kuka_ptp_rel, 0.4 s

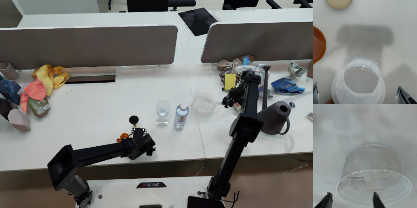R joints -22 124 123 -79 -18 112, 448 -430 133, 22 22 -95, -74 68 -1, 39. L joints -59 93 58 -39 -22 -50, 221 54 53, 42 -2 -91, -10 -100 -2, 77. Camera -115 -13 983, 55 -3 -84, -4 -100 1

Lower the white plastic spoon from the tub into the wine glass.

R: PTP_REL {A1 1.37, A2 0.19, A3 -7.81, A4 8.39, A5 0.29, A6 1.35}
R: GRIP(38.1)
L: PTP_REL {A1 -3.07, A2 -4.43, A3 4.48, A4 -9.89, A5 -0.85, A6 -3.14}
L: GRIP(78.3)
